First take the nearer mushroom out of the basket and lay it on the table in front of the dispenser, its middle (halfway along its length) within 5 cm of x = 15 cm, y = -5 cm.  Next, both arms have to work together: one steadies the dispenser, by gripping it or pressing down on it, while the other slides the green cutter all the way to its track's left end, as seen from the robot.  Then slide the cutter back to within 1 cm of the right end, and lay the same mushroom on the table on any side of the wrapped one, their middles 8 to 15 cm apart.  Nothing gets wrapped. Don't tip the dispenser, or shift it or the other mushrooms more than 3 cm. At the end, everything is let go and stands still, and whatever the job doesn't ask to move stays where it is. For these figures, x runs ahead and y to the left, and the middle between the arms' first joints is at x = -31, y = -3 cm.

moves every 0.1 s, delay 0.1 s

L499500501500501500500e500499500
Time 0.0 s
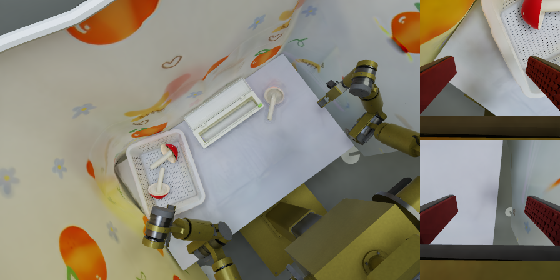C582 R634809343504600499579498561084e668778315 L462793209499600501516499599085e511760204

R503501501 L497502505500506500500e499499501
R503501502 L493503509501511500500e498497501
R502501501 L489504513501516500500e496494502
L486504517501520500500e495492503
L484505520501523499500e494490503
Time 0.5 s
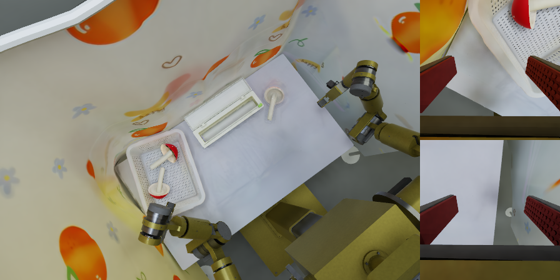C582 R634808343503600499579498561084e668778315 L458794213499600502535498594085e510759204

L484506524502527499500e493489503
L500500500500500500500
L500500500500500500500
L506499501
L504499501
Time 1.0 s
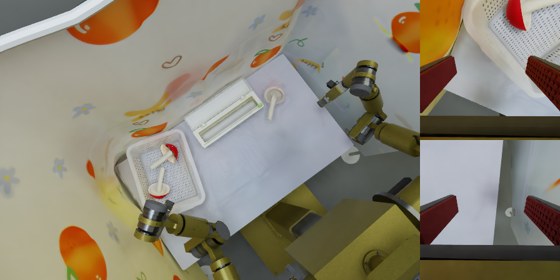C582 R634808343504600499579498561084e668778315 L457793214500600502539498592085e508757205

hold
hold
L502500505500502500500
L503500509500503500500
L502499510500503500500
L502499509500503500500
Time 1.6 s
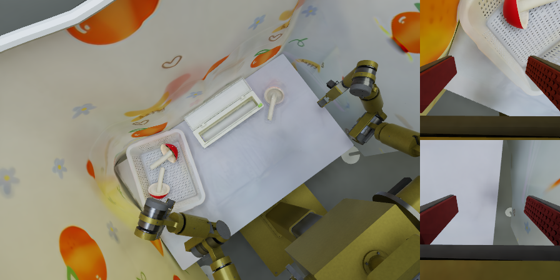C582 R634808343504600499579498561084e668778315 L458793217501600502541498591085e509756205

L502499508500503500500
L502499507
L502499506500502500500e496502498
L502500506500503500500e495503497
L501500504
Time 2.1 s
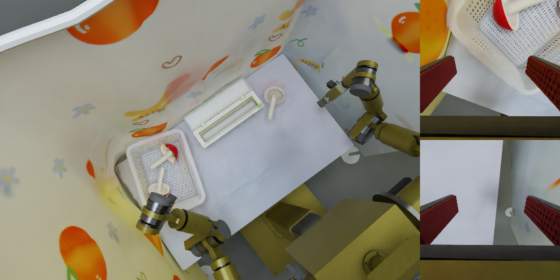C582 R634808343504600499579498561084e668778315 L458792221500600502545498589085e509755206

L502500504500501499500
L502500504500502499500
L501500504
L501500504
L501500504500501500500
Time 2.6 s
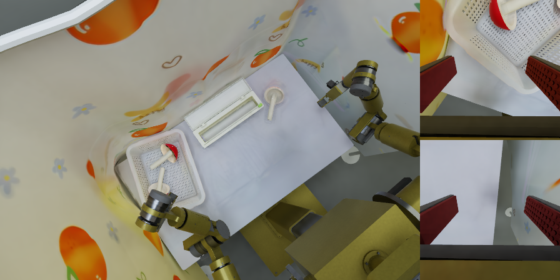C582 R634808343504600499579498561084e668778315 L459792222501600502547498588085e508755206

L502500503
L502500503500501500500
L501500503
L501500503500501500500
L501500502
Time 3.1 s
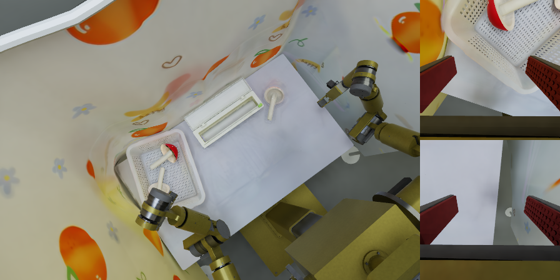C582 R634808343504600499579498561084e668778315 L459791223501600502548498587085e509754206

L502500503500501500500
L502500503
L501500503500502500500
L501500503
L502501503
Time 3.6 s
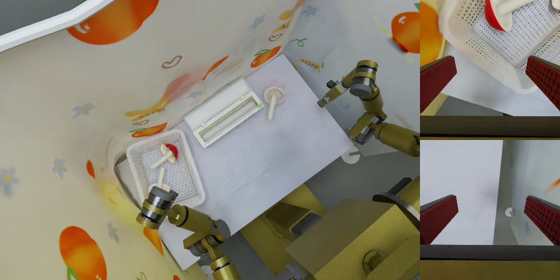C582 R634808343504600499579498561084e668778315 L459791225501600502550498587085e509754207

L501501502
hold
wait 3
L500501501500502500500e500499500
L497502504500506500500e498498500
L493503508501511499500e496496501
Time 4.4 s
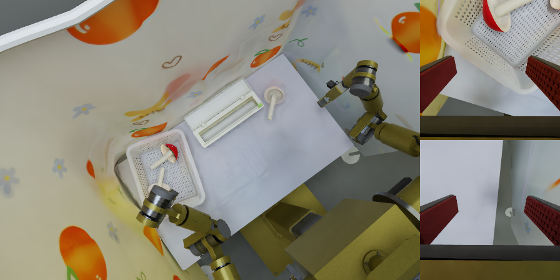C582 R634809343504600499579498561084e668778315 L459792226501600502554498584085e508753207

L489505512502517499500e495494501
L486507515503521500500e494494501
L485508517504523500500e494493501
L486509520505525500500e493492501
L486509523506527500500e493491501
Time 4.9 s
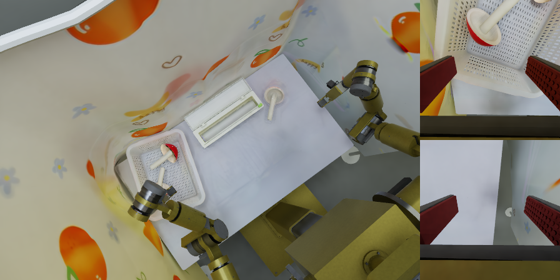C582 R634809343504600499579498561084e668778315 L452795235503600507583494556085e506750207

L487510524506528501500e492491500
L489509524506528501500e492491500
L491508523506527501500e492491500
L492507523507524502500e493491500
L494506521506521502500e495493500
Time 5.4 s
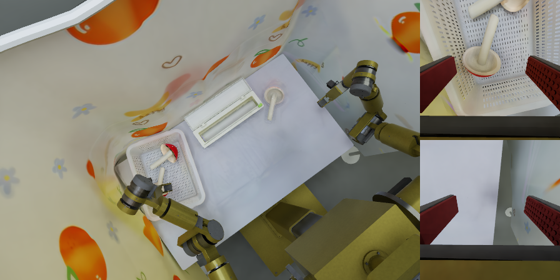C582 R634809343504600499579498561084e668778315 L446800246506599516599492512085e502746207

L497505518505517501500e495493500
L498503513504513501500e496495500
L499502508502508501500e498497500
L499501503e499499500
hold
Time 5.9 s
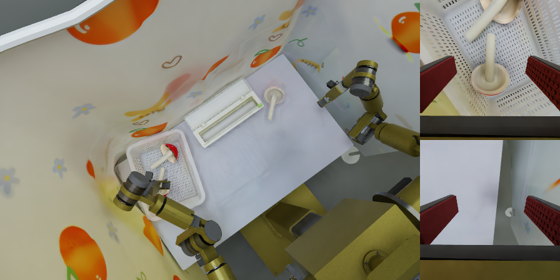C582 R634809343504600499579498561084e668778315 L444802253508598521599494487085e500743207

hold
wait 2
L500505501500501500464
L501510502501501500464
L501513501500501500472
L501514501500501500491
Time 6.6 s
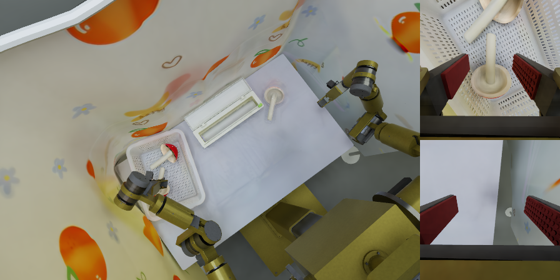C582 R634809343504600499579498561084e668778315 L444804254508597521599495486049e500744207

L501512501500501500507
L501513500e505502501
L500514500e506502501
L502513501500501500500
L501509500
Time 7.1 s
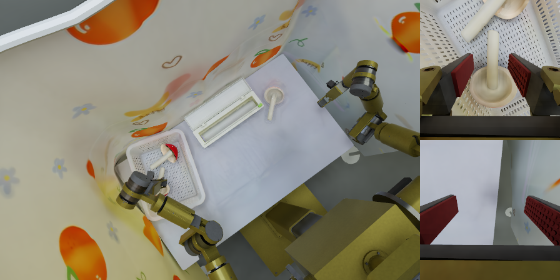C582 R634809343504600499579498561084e668778315 L444811254508597521599495485047e502746207

L501509500
L500510500
L501510500
L501509500
L500508500
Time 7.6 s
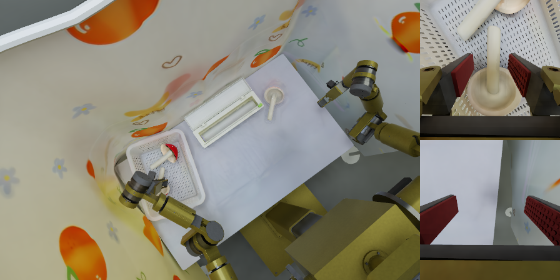C582 R634809343504600499579498561084e668778315 L444816254508597521599495485047e502749206

L500508500
L500505500
L501504500
L501505500
L500505500
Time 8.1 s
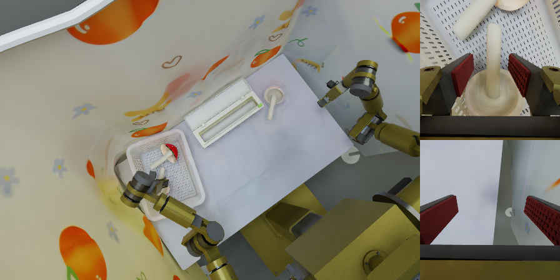C582 R634809343504600499579498561084e668778315 L444819254508598521599495484047e503750206

L500505500
L500505500
L501504500
L501503500
L500503500
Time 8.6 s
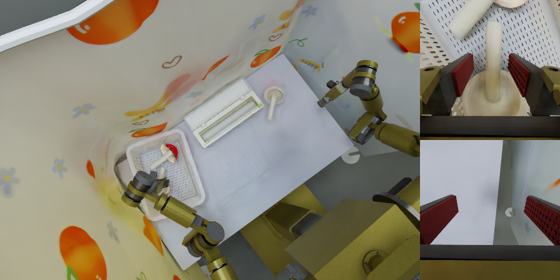C582 R634809343504600499579498561084e668778315 L444821254508598521599495484047e503751205

L500503500
L500503500
L500503500
L500503500
L500502500
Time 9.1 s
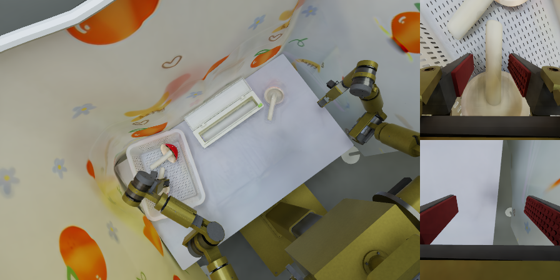C582 R634809343504600499579498561084e668778315 L444822254508597521599495484047e503751205

L500502500
L501503500
L501503500
L500502500
L500502500
